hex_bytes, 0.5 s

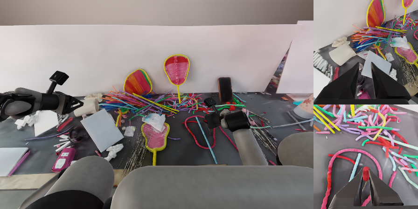R 263 523 391, -24 81 53, 91 0 41, 13. L -334 350 354, 31 69 65, 91 -2 -42, 30. Base. Camera 553, 0 71 70, 100 0 0

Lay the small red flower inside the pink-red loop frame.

7A87B785981E7D67E8A5C800800800800800800AAE800800800
